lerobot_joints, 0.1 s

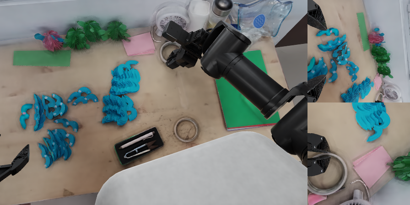R joints -47 -16 57 -61 -8 41 41, 541 -48 19, 20 42 -88, 91 -42 0, 7. L joints 37 8 48 -117 2 19 -63, 268 448 139, 75 -31 -59, -39 -92 -1, 92. Camera 151 34 920, 25 -2 -97, -6 -100 0
{"right_j1.pos": -46.5, "right_j2.pos": -16.0, "right_j3.pos": 57.0, "right_j4.pos": -61.3, "right_j5.pos": -7.7, "right_j6.pos": 41.5, "right_j7.pos": 41.0, "right_grip.pos": 7, "left_j1.pos": 36.8, "left_j2.pos": 7.8, "left_j3.pos": 47.5, "left_j4.pos": -117.5, "left_j5.pos": 1.8, "left_j6.pos": 19.2, "left_j7.pos": -63.2, "left_grip.pos": 100}

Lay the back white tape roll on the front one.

{"right_j1.pos": -46.8, "right_j2.pos": -18.8, "right_j3.pos": 56.4, "right_j4.pos": -69.7, "right_j5.pos": -8.5, "right_j6.pos": 47.8, "right_j7.pos": 41.9, "right_grip.pos": 0, "left_j1.pos": 36.8, "left_j2.pos": 7.8, "left_j3.pos": 47.5, "left_j4.pos": -117.5, "left_j5.pos": 1.8, "left_j6.pos": 19.2, "left_j7.pos": -63.2, "left_grip.pos": 100}
